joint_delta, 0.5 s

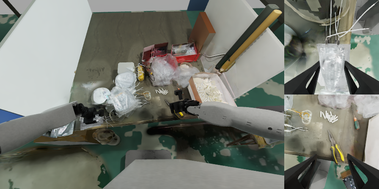R joints -44 -56 90 110 -96 -21 -46, 451 -177 130, 41 11 -90, 25 -97 0, 85. L joints 39 69 -88 -90 10 18 38, 389 405 44, 0 -16 -99, -99 -10 1, 62. Torso joints -96. Base. Head 0 63. Camera 160 58 880, 45 0 -89, -1 -100 -1

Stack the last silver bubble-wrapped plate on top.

R500500500500500500500499 L499492499513500495492514 B500500500
